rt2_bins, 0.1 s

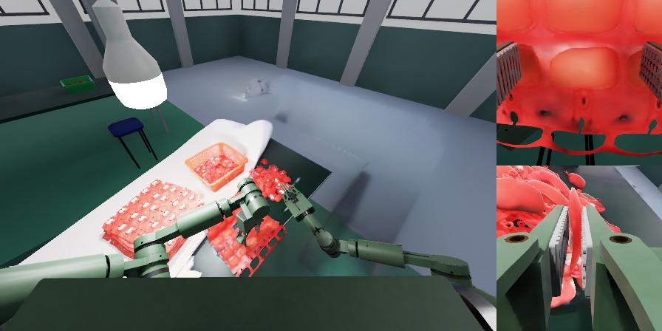R 665 -200 72, 93 25 -28, 35 -82 45, 8. L 410 -21 31, -6 -6 -100, 72 -69 0, 75. Base. Camera 108 0 781, 71 -1 -70, -1 -100 1

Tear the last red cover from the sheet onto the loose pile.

0 142 128 127 138 132 119 242 130 130 139 128 128 128 27 128 128 128
